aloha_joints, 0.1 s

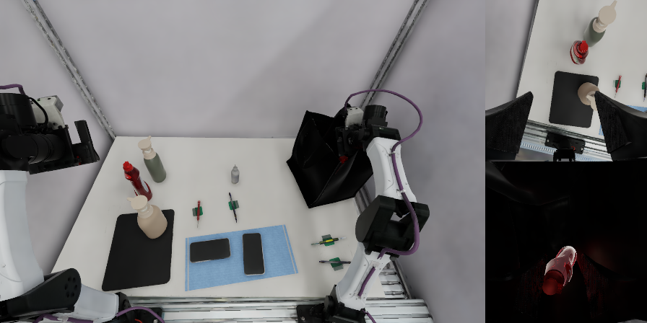R joints -14 117 115 -48 -9 -20, 506 -419 208, 67 0 -74, 12 -99 11, 50. L joints 14 91 125 -80 -1 -1, 326 393 375, 68 18 -71, 26 -97 0, 86. Camera -49 -19 842, 62 -3 -79, -2 -100 2
[0.237, 1.580, 2.179, -1.388, -0.024, -0.011, 1.00, -0.250, 2.034, 2.015, -0.836, -0.161, -0.352, 0.58]

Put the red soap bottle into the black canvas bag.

[0.237, 1.580, 2.179, -1.388, -0.024, -0.011, 1.00, -0.252, 2.046, 1.996, -0.831, -0.195, -0.359, 0.58]
